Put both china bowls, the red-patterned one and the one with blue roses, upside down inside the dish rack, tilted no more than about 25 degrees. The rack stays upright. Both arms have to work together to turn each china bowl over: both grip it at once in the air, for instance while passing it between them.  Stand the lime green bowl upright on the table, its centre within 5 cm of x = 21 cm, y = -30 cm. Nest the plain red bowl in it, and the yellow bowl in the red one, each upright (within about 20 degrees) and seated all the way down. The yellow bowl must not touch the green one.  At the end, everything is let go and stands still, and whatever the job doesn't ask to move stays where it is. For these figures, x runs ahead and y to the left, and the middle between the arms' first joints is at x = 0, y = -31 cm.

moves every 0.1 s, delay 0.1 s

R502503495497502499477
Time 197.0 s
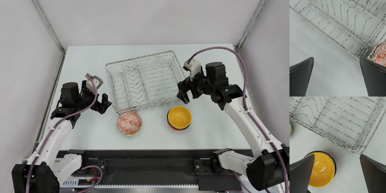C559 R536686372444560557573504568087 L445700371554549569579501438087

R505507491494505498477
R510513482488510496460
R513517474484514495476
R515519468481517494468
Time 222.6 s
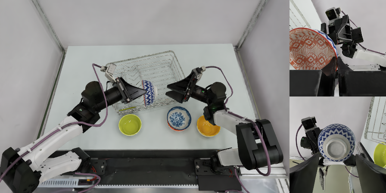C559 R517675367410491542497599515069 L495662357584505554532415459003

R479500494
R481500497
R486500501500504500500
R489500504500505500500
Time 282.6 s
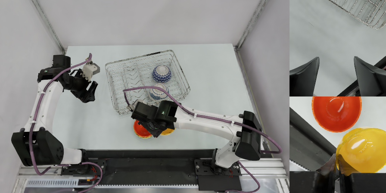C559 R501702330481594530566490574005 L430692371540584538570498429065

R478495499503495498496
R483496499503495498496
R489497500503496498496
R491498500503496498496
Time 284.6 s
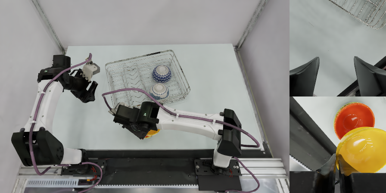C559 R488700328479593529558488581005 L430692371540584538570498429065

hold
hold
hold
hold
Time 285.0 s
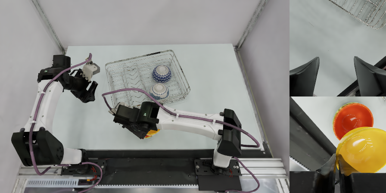C559 R488700328479593530558487581005 L430692371540584538570498429065

R496506504
R491512509
R486522515
R483531517
R484533518
R489532514
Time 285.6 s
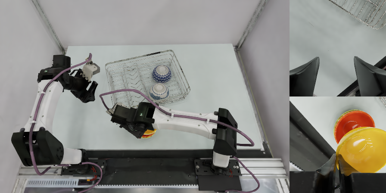C559 R484704330479593530557487581005 L430692371540584538570498429065

R493528509
R496524505
R497522504
R498520504
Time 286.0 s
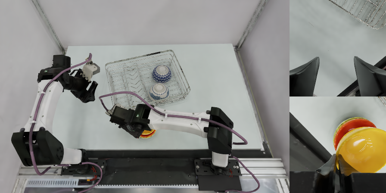C559 R483710333479593531557486581005 L430692371540584538570498429065

R499517503
R500516503
R500517503
R501518503
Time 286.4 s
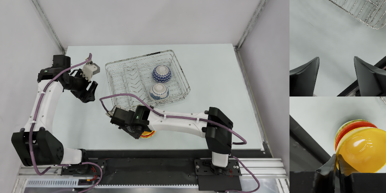C559 R482713333478592531557487581005 L430692371540584538570498429065

R501518502
R501515502
R501512502
R501510502
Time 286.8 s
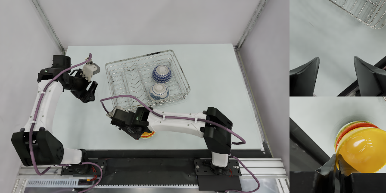C559 R482715333478592531557487581005 L430692371540584538570498429065

R502510502
R503510502
R503510502
R503509501
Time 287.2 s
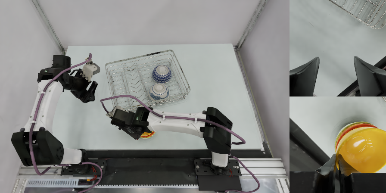C559 R482716333478592531557487581005 L430692371540584538570498429065

R501506500
R499503499
R499500499
hold
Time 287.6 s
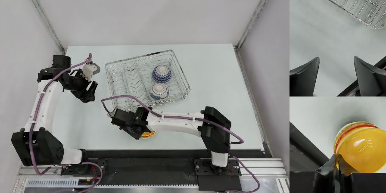C559 R482718334479593530558487581005 L430692371540584538570498429065

hold
hold
hold
R500500499500500500520
R500500499500500500520
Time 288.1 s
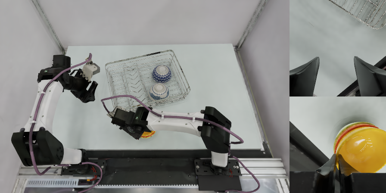C559 R482718334479593530558487581005 L430692371540584538570498429065

R500500499500500500518
hold
hold
hold
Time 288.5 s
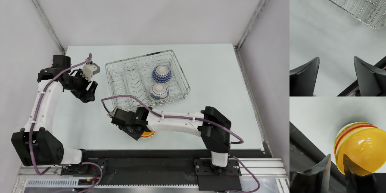C559 R482718334479593530558487581023 L430692371540584538570498429065

hold
R499488498
R498477497
R508461495500500500524
R516446494500500501524
R530449494500500501538
R541452493501500501522
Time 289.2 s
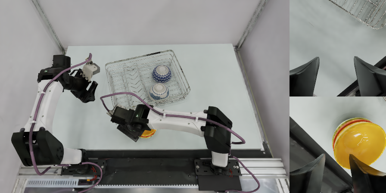C559 R484712333480594529557487581050 L430692371540584538570498429065

R546459494501500501515
R540475496
R542484497499500497500
R539488497499500497500
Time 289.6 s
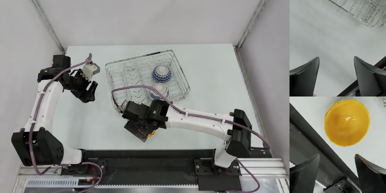C559 R494700331476592531558488581068 L430692371540584538570498429065

R540487496499500497500
R536484496
R530485496
R526490497
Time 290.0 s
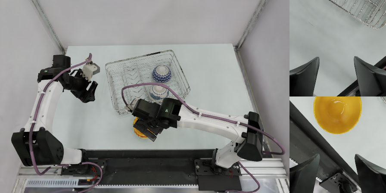C559 R504697331477593530558488580068 L430692371540584538570498429065

R523493497
R520493498
R518493497
R517493497
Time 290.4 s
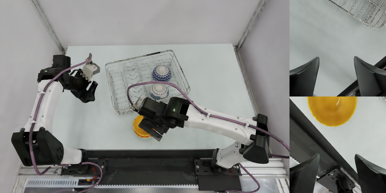C559 R508695330478593530558488581068 L430692371540584538570498429065

R517493497
R517494498
R514494498
R511496498
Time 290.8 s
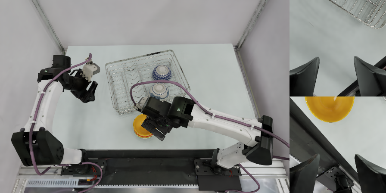C559 R511694330478593530558488581068 L430692371540584538570498429065

R509497498
R508497498
R507497498
R507497498
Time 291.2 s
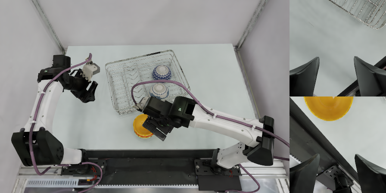C559 R512694330478593530558487581068 L430692371540584538570498429065

R506497499
R504498500
R502499500
hold
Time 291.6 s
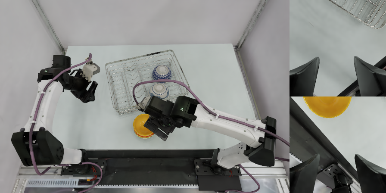C559 R513693330479593530558487581068 L430692371540584538570498429065

hold
hold
hold
hold
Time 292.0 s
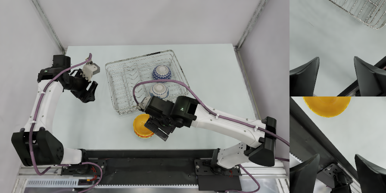C559 R514693330479593530558487581068 L430692371540584538570498429065

hold
hold
hold
hold
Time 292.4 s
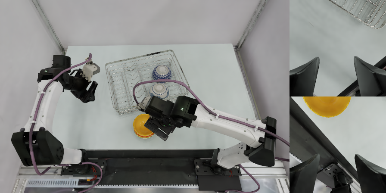C559 R514693330479593530558487581068 L430692371540584538570498429065

hold
hold
hold
hold
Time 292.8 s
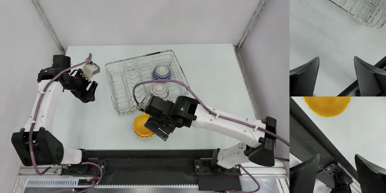C559 R514693330479593530558487581068 L430692371540584538570498429065

done
